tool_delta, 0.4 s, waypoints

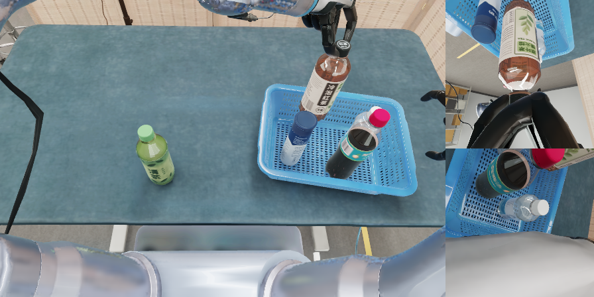R 404 450 315, -30 83 48, -14 -53 83, 96, tips -16 77 132, -24 158 132, -27 83 82, -42 84 70, -57 82 62. L 221 360 423, 55 70 -46, 63 1 77, 29, tips 15 98 114, 34 125 133, 32 80 79, 45 82 66, 61 82 59. Camera 666, 1 86 51, 100 -1 0

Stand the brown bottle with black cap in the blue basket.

L489511556500501501471t500500500
